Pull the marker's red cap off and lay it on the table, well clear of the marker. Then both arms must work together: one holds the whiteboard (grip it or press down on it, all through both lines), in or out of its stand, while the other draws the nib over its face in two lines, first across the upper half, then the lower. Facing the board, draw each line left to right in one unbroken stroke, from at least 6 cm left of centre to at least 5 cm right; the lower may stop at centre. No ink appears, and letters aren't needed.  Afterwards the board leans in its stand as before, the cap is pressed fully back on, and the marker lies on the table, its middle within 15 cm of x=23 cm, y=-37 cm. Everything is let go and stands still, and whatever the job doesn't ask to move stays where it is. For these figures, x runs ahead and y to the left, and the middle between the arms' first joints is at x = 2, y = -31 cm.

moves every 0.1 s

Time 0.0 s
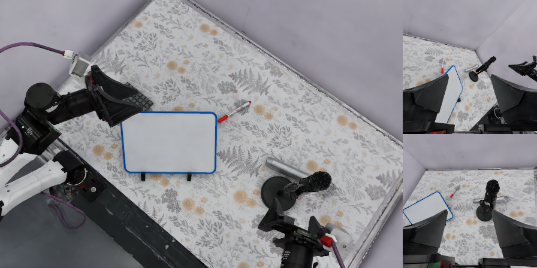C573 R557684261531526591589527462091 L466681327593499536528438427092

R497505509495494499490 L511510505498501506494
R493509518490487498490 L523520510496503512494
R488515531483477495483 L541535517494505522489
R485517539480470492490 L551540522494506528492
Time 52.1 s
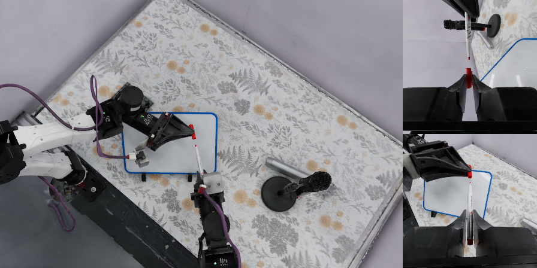C573 R504717289480520596598503520009 L498717312587519454475597493013

R500498501
R500498501
R500498501
R500498501
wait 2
L501500493501502500490
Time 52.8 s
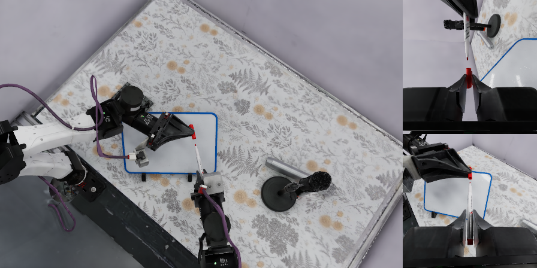C573 R504717289479519596598503521009 L498717312587519454475597493013

L502500485501504500490
L503500482500505500490
L503499482501505499490
L501499490501503499490
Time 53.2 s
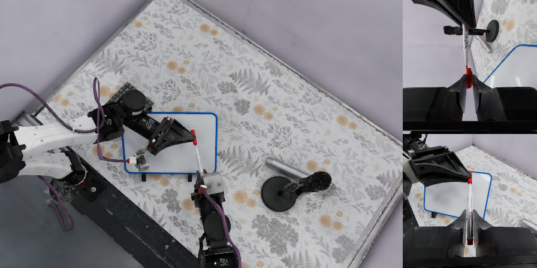C573 R504717289479519596598503521009 L499717308585519451475597494013

L500499493
R498501507 L500498493500503499490
R496501513 L500498493500503499490
R495500518 L500498493500503499490
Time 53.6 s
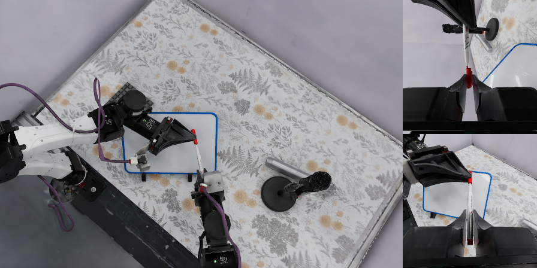C573 R504718290479520596598503520009 L499718308585520452474596494013

R494497521 L499497491500505499490
R495490519 L498496493500504498490
R496489516 L498495492500505498490
R498489511 L498495491499505498490
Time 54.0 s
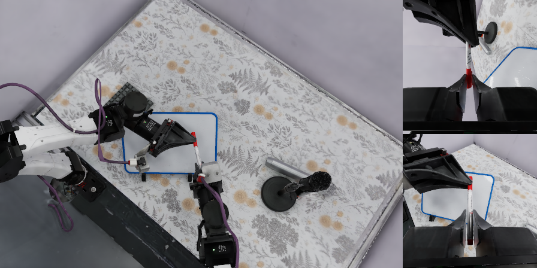C573 R503719295478521595598503522009 L499718307584520450473596494013

R499488508 L497495489499506498490
R499488507502502500491 L497495489499506498490
R499488507502502500491 L497495489499506498490
R499488507502502500491 L497495489499506498490
R499488507503502500491 L497495489499506498490
R499489506502502500491 L497495489499506498490
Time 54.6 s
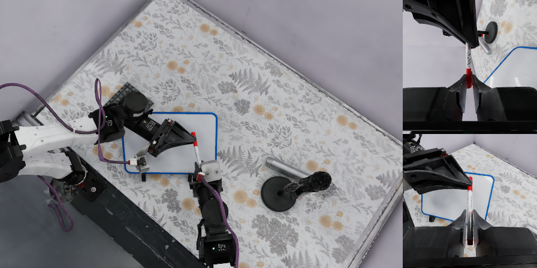C573 R503719295478521595598503522009 L499718306584520450474596494013

R499489506503502500491 L497495489499506498490
R501490504503501500491 L498496491500505498490
R501491504503501501491 L498497491499505499490
R501492503 L497498491499505499490
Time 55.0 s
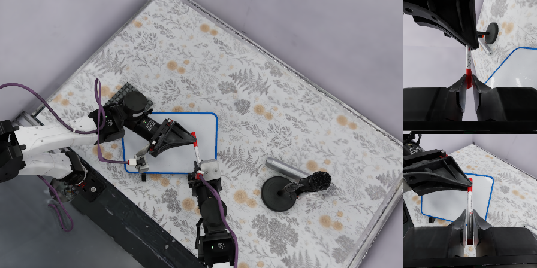C573 R502718296479521595598503521009 L499717306584519450475597494013

R500492503 L497498491499505499490
R500492503 L497498491499505499490
R500492503 L497498491499505499490
R500492503 L497498491499505499490
R500492503 L497499491499505499490
R500493503 L497499491499505500490
R500493503 L497499491499505500490
R500493503 L497499491499505500490
R500493503 L497499491499505500490
R500493503 L497499491499505500490
R500493503 L497499491499505500490
R500493503 L497499491499505500490
R500493503 L497499491499505500490
R500493503 L497499491499505500490
R500495501 L498500496499502500490
R501496500501500500491 L499500501500500500490
R501496500501500500535
R501496500501500500535
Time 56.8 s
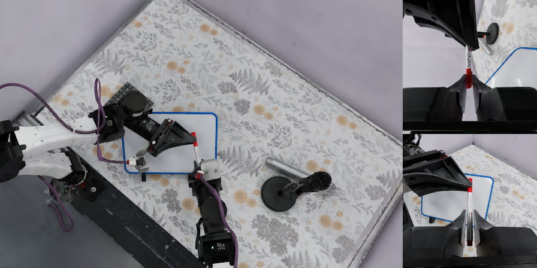C573 R503717296480521596598503520026 L499717305583518447475597494013

R500497500501500500531
L502502512502494501490
R500503498 L502503515502492501490
R500503498 L502503515502492501490
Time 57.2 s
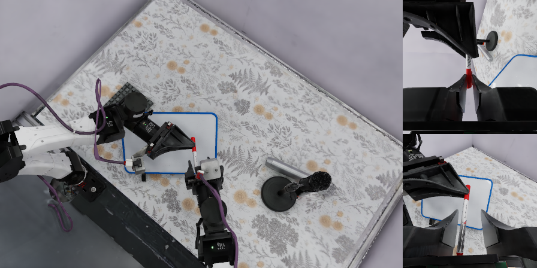C573 R503716297480520596598503520043 L498716302581517443476597494013

R500503498 L502503513502493501490
R502494487 L502503515502493501490
R504485477 L501503516502494501490
R507478462 L499502515501496501490
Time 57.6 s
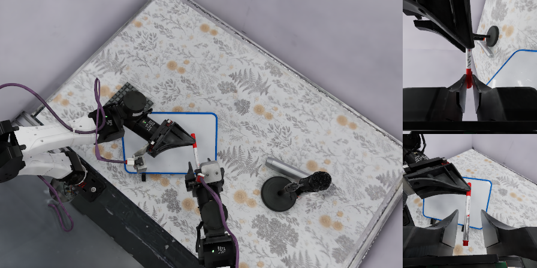C573 R503714295480518596598503520043 L499716305583518447476597495013

R509476452 L499502514
R510486453495500500500 L497509505495498507490
R510497457493499500500 L496516495491498513490
R505509472491499499500 L493528481484496522490
